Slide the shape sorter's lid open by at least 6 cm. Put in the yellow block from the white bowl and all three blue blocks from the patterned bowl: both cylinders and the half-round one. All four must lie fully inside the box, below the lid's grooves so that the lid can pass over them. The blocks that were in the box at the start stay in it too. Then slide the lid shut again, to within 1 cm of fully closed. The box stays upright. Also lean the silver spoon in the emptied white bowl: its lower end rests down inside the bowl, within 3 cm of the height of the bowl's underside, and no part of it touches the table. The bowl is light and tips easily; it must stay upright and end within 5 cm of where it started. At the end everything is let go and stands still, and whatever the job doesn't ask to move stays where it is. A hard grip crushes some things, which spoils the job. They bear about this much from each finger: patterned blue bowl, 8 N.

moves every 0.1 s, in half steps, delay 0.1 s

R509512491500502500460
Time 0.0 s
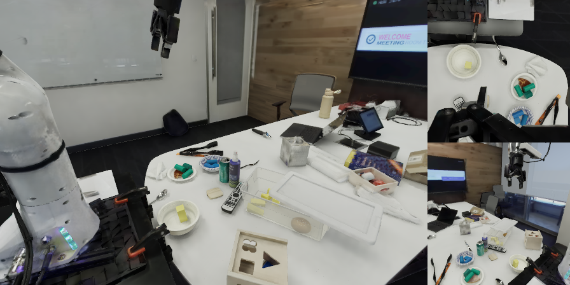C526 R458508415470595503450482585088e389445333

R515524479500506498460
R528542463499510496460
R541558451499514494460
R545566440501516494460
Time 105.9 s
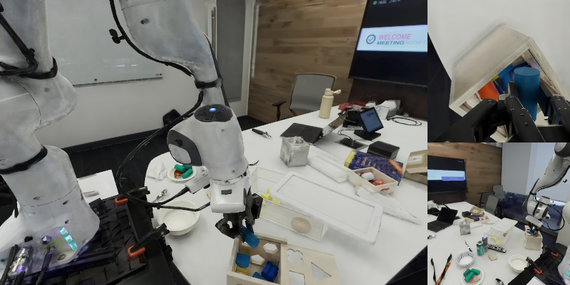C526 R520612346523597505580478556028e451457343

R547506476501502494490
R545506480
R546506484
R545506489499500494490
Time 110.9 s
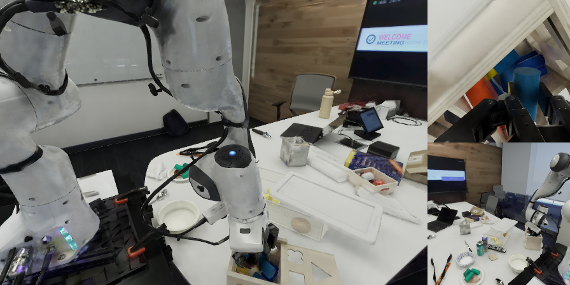C526 R530631340525597504582476553028e469475333

R518536499
R518538497
R518534497
R515528495
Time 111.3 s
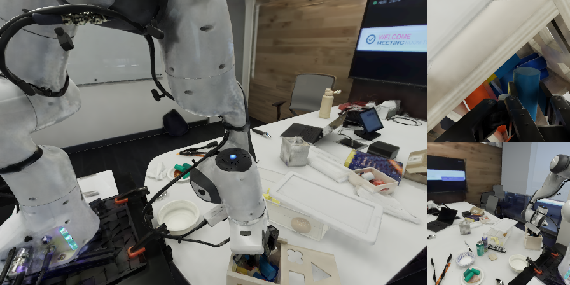C526 R531633340525597504581476553028e470477332

R515522495
R516520497
R516518497500498498514
R514518498500498498508
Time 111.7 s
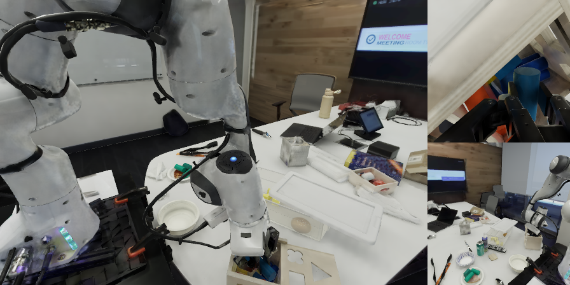C526 R531634340525597504581476553028e471478332

R512518496500498498508
R508514497
R504510497
hold
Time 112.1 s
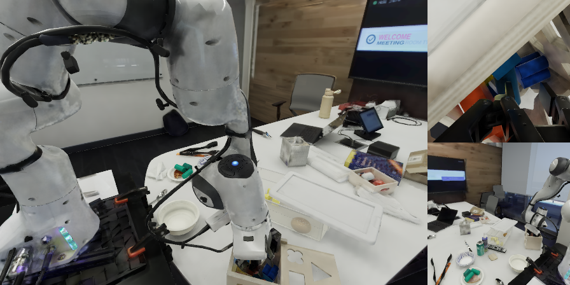C526 R533636340526596504581475554035e472480331

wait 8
R490484502
R484468503
R478448502
R471428499
R471420497501494504500
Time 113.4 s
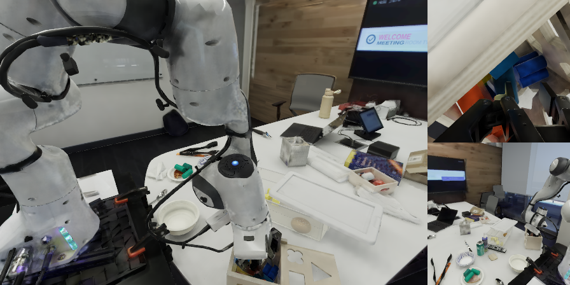C526 R533635340527596504580475554035e472480331

R471420495501490506500
R480414487499474508489
R489408482498462511489
R506410473496454513492
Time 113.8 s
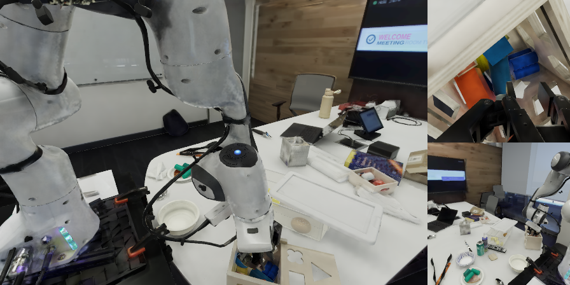C526 R533628339525597507576476561029e467473333

R521414468496452513500
R535426468498452512500
R544440469498452512500
R538458472500460510500
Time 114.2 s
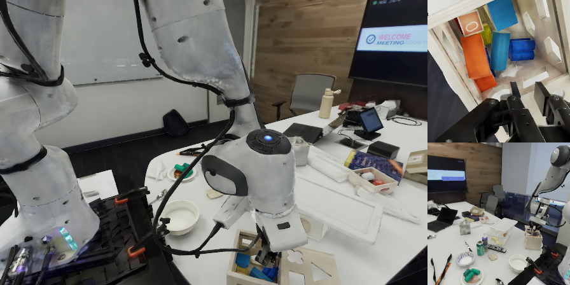C526 R538619335516598511559482579024e461466338

R531470477499468508500
R533482478499466508500
R537494480499464508500
R534498482499470508500
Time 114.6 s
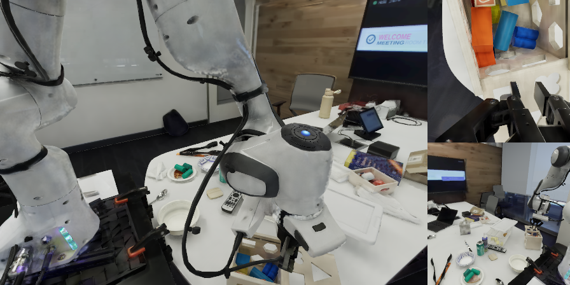C526 R543616331510599512543484589024e462466337

R526510486499474508500
R518518489499476508500
R511516494499482506500
R508514497501490504500
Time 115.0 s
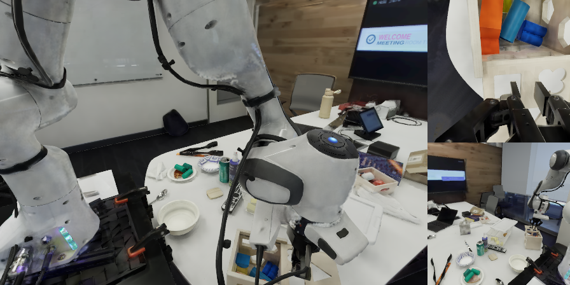C526 R547618329505599513530486594024e465469336

R504510497
R502508500
R502504500
R502500502
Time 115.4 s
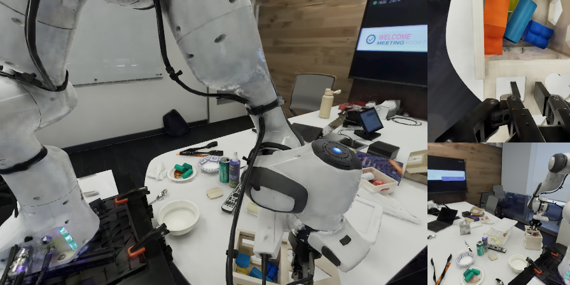C526 R547622329504599513527487595024e467472336

R502500502
R500504502
R501508504
R501508504
R501508504
R501508504
R501508504
R501508504
R501508504
R501508504
R501508504
R487506506
R471504511
R454504516
R436502520
R415502528
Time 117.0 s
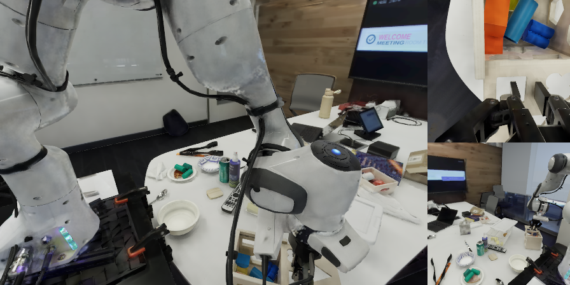C526 R547622329504599512527487595024e467472336

R402502532
R396502533
R392502534
R392502534
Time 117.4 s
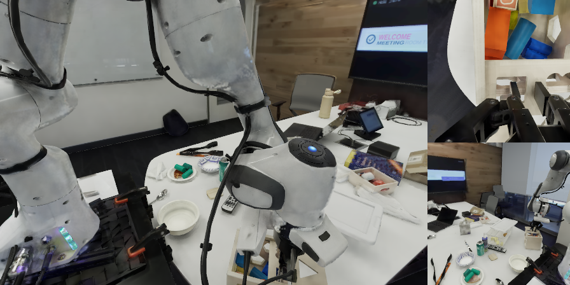C526 R539622331505599512526487596024e465469336

R394502533
R411502529
R417502528
R425502524
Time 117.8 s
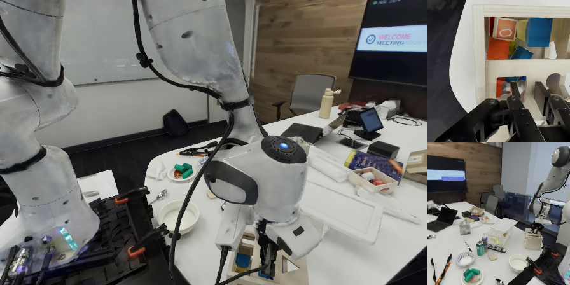C526 R530622334505599512526487596024e461466336

R429502524
R438502520
R442502519
R446502519
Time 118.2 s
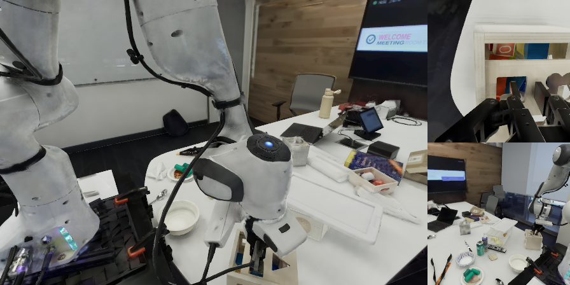C526 R525622335505599513526487596024e459464336

R448502518
R448502518
R448502518
R448502518
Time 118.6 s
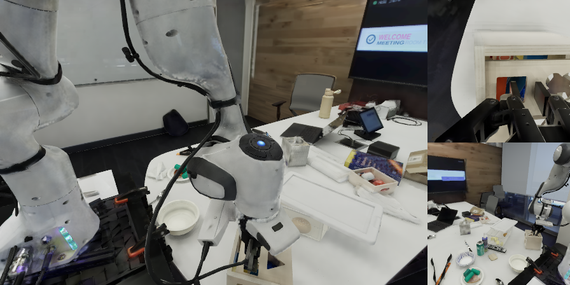C526 R522622336505599513526487596024e459463336

R454502516
R458502515
R464502514
R466502514
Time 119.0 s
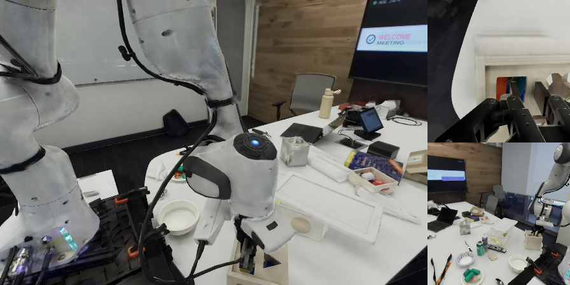C526 R520622337505599513526487596024e458463336

R467502511
R467502511
R467502511
R467502511
R475488508
R480474503
R486466500
R491458497
R490438500499496504494
R485422505499490504494
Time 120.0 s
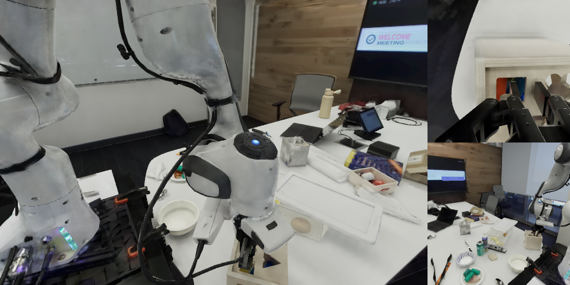C526 R519622337504599513526486596024e457462336

R468420525497486505500
R450426544497484505500
R429448562495482505500
R416468570495480507500
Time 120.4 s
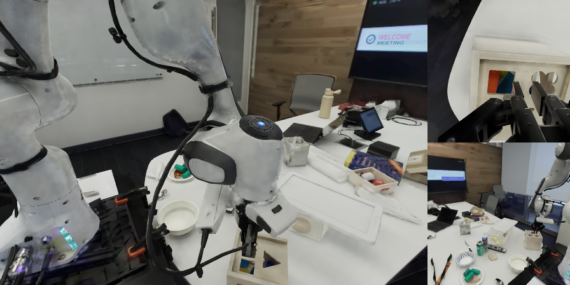C526 R518615340501599512516488598018e452458339

R410482569493480507500
R412490567493482505500
R417494564492482503500
R421496563492482501500
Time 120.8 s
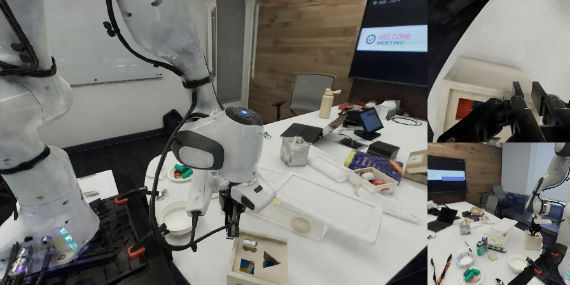C526 R508616351495599510503490599018e449455345

R423496563494482501500
R425496565494482501500
R425496565494482501500
R427498564494482501500
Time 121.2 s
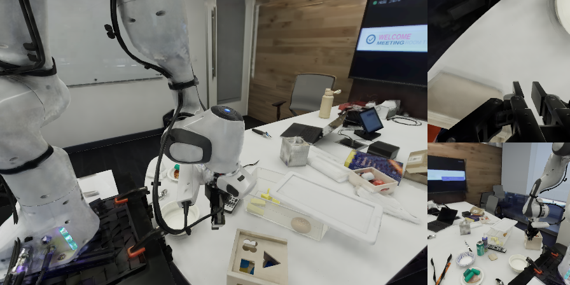C526 R498619362492599506490493599018e448455350

R427498564494482501500
R427500564494482501500
R429504564494482501500
R429506562494482501500
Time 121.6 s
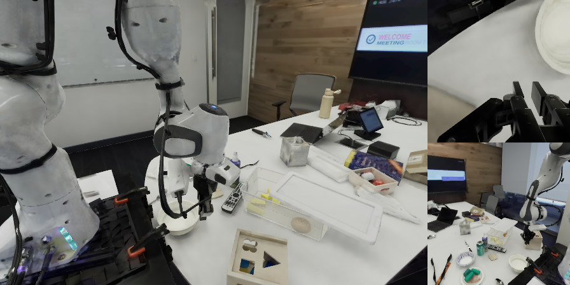C526 R488621373489599503477495597018e447455355

R429510562494482501500
R431510562494482501500
R431512562492482501500
R433512561492482501500
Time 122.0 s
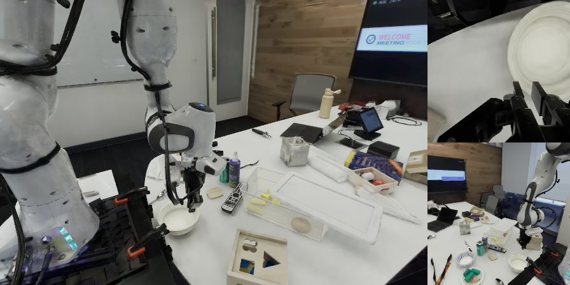C526 R478624383486599499465496594018e447456363

R435512559494482501500
R439512559494482501500
R441512558494482501500
R443512562494482501500
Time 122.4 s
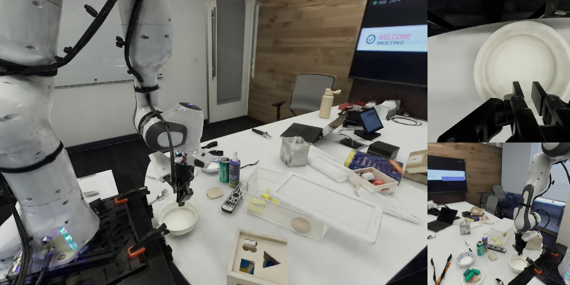C526 R467627394484599494453498588018e445458371

R444512566494482501500
R444514568494482501500
R442514568494482503500
R442514568492482503500
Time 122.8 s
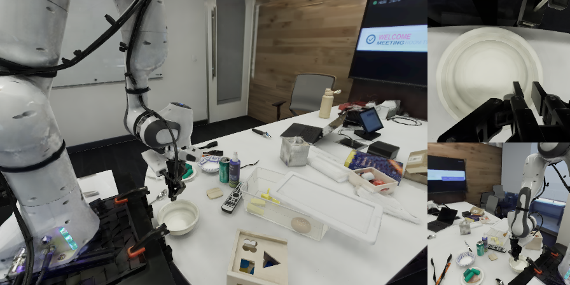C526 R458630404484598490442499581018e443461379

R442514566492482503500
R442514566490482504500
R442514566490482504500
R445514562490484504500
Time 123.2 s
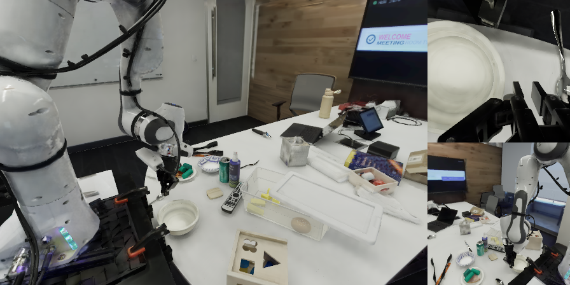C526 R449633414484598486432499573018e440464387

R461508545492490503500
R469506535494492501500
R477502530494494501500
R478500526494494501500
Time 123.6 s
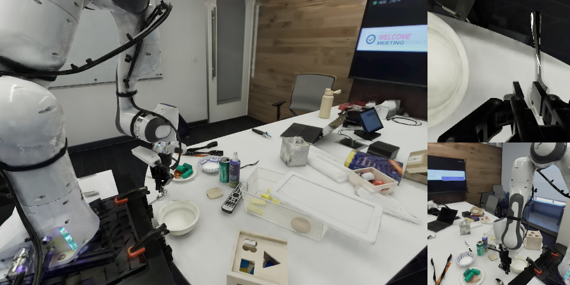C526 R442636422483597483425499566018e438467393

R478498524494496501500
R481496519494498499500
R484494515494498499500
R486494512494500499500
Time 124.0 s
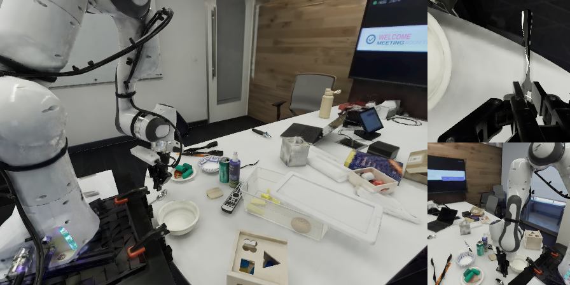C526 R438638426483597481422498562018e437469396

R488492512494500499500
R488492512
R488492512494500499500
R491492508
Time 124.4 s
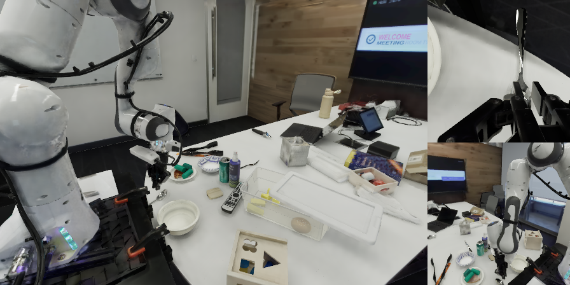C526 R436638429482596480420498560018e436470398

R494490503
R498488500495504497500
R500488498495504497500
R499486496495504497500
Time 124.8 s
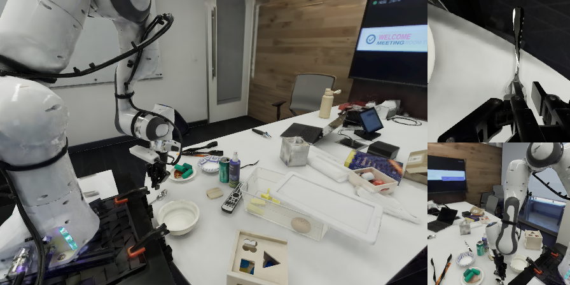C526 R435639430482596479419498559018e436471398

R501486496495506497500
R502486498497504496500
R504486497
R506488497
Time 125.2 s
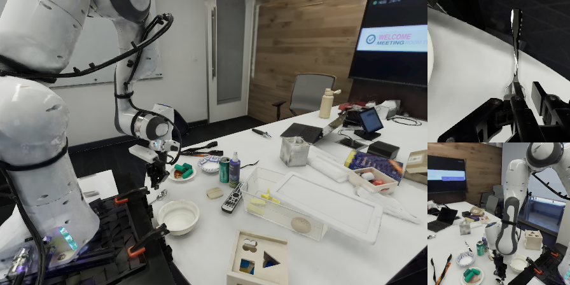C526 R435639430483596478420499561018e436471399

R505490495
R503492495
R499496494
R497498492
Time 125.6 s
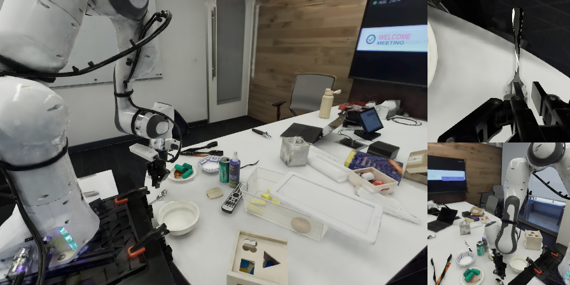C526 R436637430484596478421500561018e435470398

R497500492
R497500496
hold
hold
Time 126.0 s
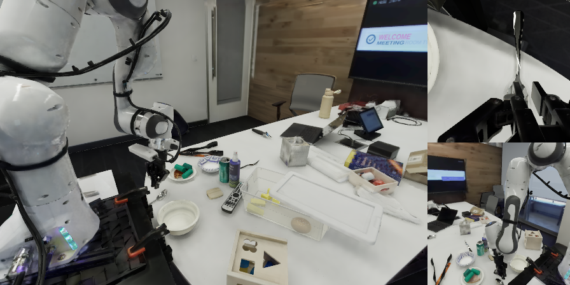C526 R435637429483596477421501561018e435470398

hold
R500518502500502500500
R498534502
R496552499502504500500
R491568497502506502500
R491562497
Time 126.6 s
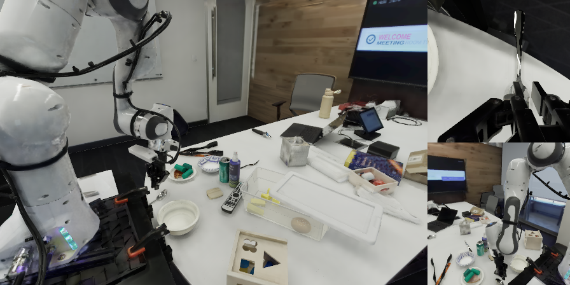C526 R435639428484596478421501561018e435471399

R493562497
R496558503
R497552507
R497550507
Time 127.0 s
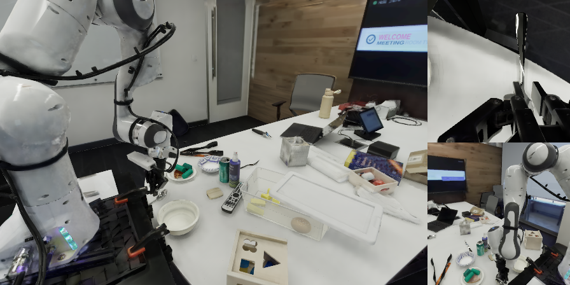C526 R434645426483596478422500562018e437475402

R497546507
R497542507
R497540507
R497538507
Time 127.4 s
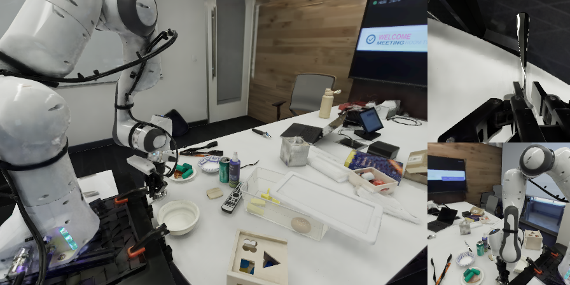C526 R433649425483596478422500562018e438479404

R497538507
R499536508
R499532508
R502528510
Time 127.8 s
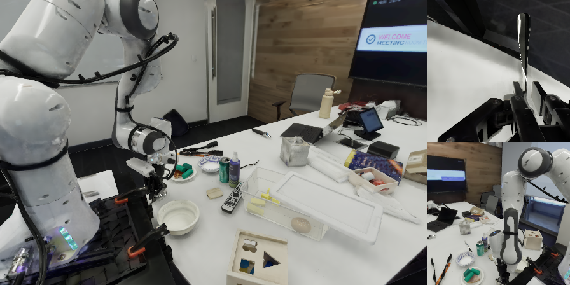C526 R432651424483596478422500562018e438480405

R502524510
R502522512
R502522512
R502520510
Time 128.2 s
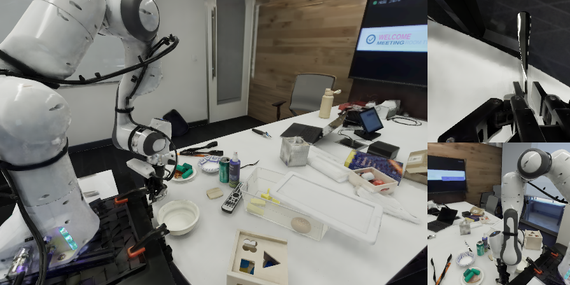C526 R432652425483596478422500563018e438481406

R501516506
R500510502
hold
hold
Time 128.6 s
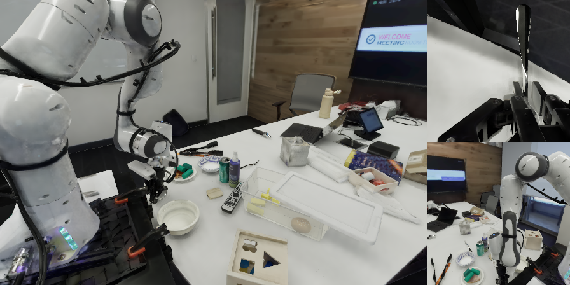C526 R432654426482596479422500563018e439484407

hold
R500496500500500500492
R500496500500500500492
R500496500500500500494
R498496498
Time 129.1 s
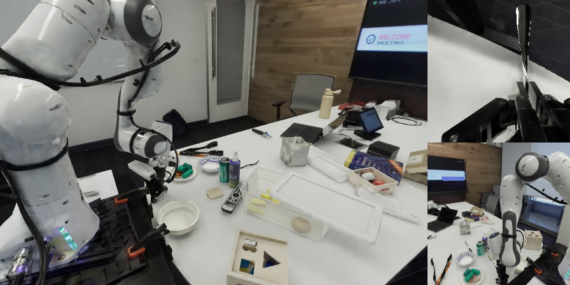C526 R433654426482596479422500563010e439484407

R498496498
R498496498
R498496498
R498496498
R498496498
hold
R500496498500500500491
R500496498500500500491
R500496498500500500493
R500496498500500500493
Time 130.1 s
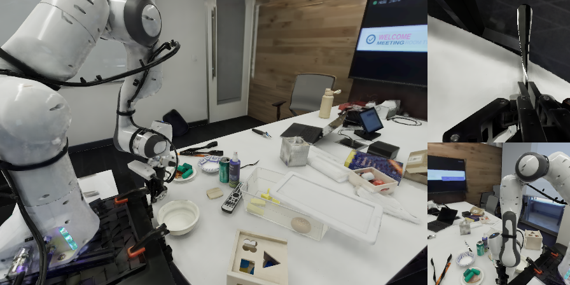C526 R432654426483596479422500563007e439484407

R500496498500500500493
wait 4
R502480500
R502466502
R505456505498498500493
R507452507494496501493
R522442509488490504493
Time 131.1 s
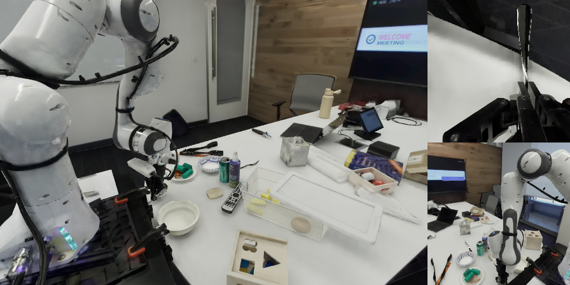C526 R433651426483596479422500563007e438481406

R536434512483482507493
R559434515479476509493
R580438519477472510493
R569460515485478507493
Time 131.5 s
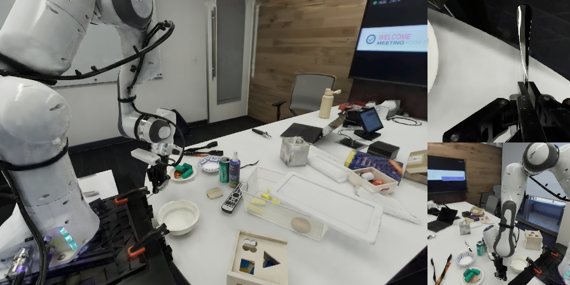C526 R437641427482594470418503557007e436474402

R576468506485478507493
R578472495481476509493
R587468484477472510493
R594464479477470510493
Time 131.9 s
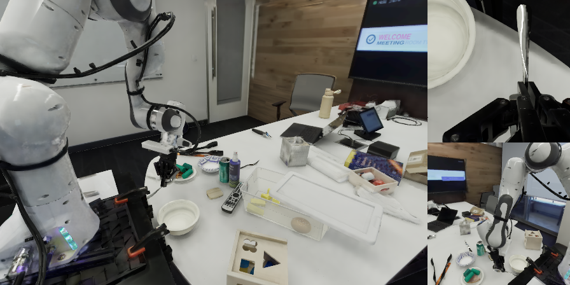C526 R446635428482590460413504549007e436472399

R589466463477470510493
R582470446475470510493
R568478430475470510493
R558484420475470510493
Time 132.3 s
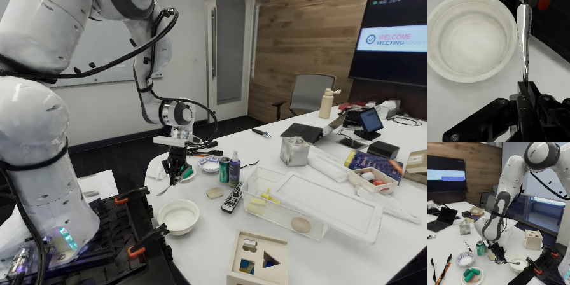C526 R457629421484584448407505537007e438472398

R544492412477470510493
R536496407477470510493
R526500401475470510494
R523502403477470510494
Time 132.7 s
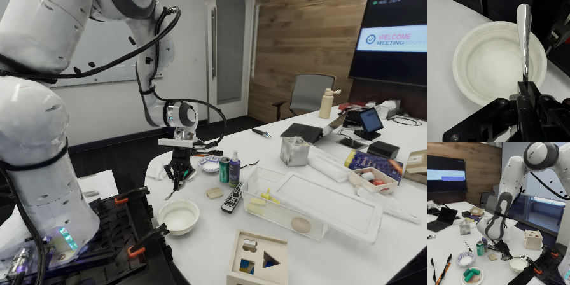C526 R462627409488577437403505524007e439472398

R519504428483476507494
R518504438485480507494
R518502446487482506493
R520502450486482504493
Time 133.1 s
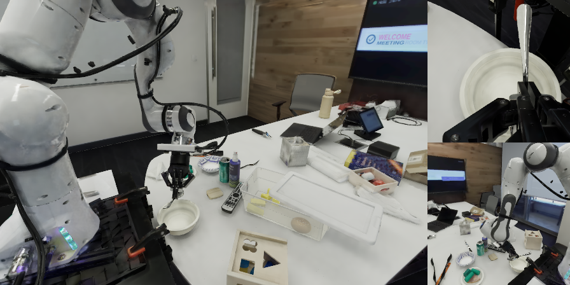C526 R463626398492571430401503514007e440472397

R519504454486482504494
R519504465488484504494
R518504471490486504493
R518506475492488503494
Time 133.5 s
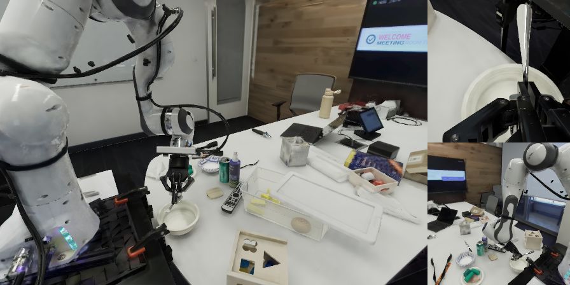C526 R464626392495568426400502509007e440472397

R518506475492488503493
R518506475492488503493
R518506475492488503494
R517506481492490503493
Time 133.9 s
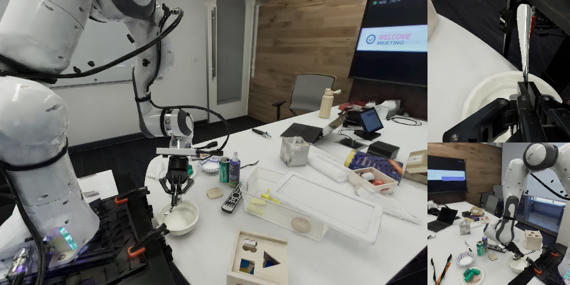C526 R464626388496566425400501506007e440472397

R516506487494490501493
R517506491494492501494
R517508493494492501493
R517508495496492501494
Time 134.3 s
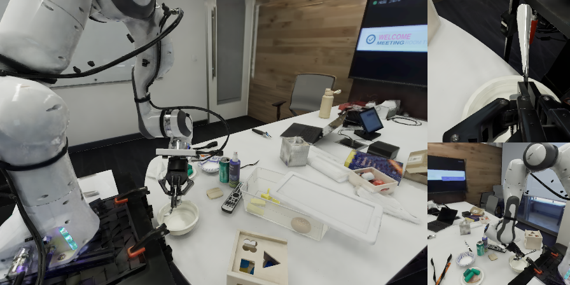C526 R464626387497565424400500505007e440472397

R517508495496494501494
R516508497496494501494
R512506500
R509504505
